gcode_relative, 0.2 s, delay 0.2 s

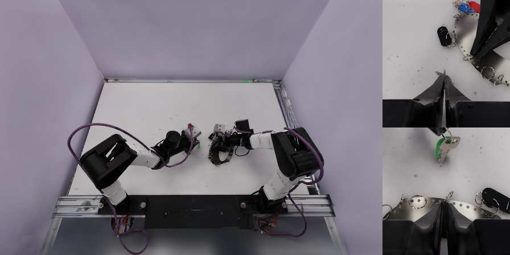R 275 -107 23, 11 87 -48, 99 -15 -6, 3. L 284 -23 68, 55 -77 -34, -81 -59 1, 3. Camera -110 11 854, 52 -1 -86, -1 -100 0

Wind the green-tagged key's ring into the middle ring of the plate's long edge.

T1 G91 G1 X0.4 Y0.4 Z-0.1 A-0.1 B0.3 C-0.3 S1.3
T2 G91 G1 X0.0 Y0.0 Z0.0 A0.1 B0.1 C-0.1 S0.0
